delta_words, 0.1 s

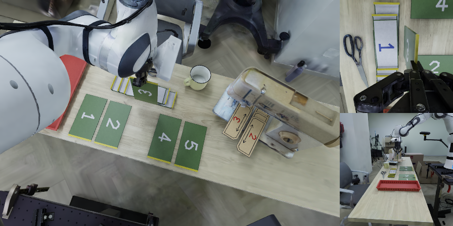R -50 658 352, 0 100 0, -26 0 -97, 4. Camera 910, 6 94 33, 100 -6 0

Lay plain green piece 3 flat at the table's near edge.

R right 2 up 1 near 1 tipaway 0 close 3
